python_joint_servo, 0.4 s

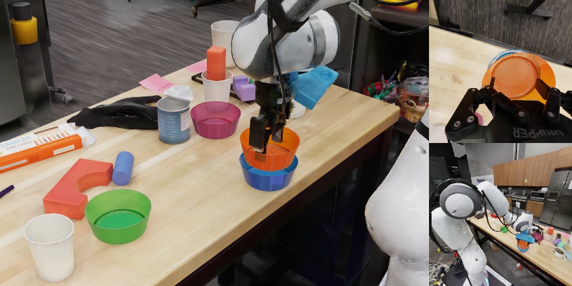R joints -18 -10 -16 -148 -2 141 -36, 365 -246 71, 0 0 -100, -6 100 0, 82. Camera -59 658 673, 45 -74 -51, -85 -52 0
arm.servo_j([-0.316, -0.169, -0.282, -2.579, -0.040, 2.453, -0.625])
arm.gripper.move(0.082)

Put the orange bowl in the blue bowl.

arm.servo_j([-0.311, -0.071, -0.284, -2.576, 0.003, 2.532, -0.658])
arm.gripper.move(0.088)
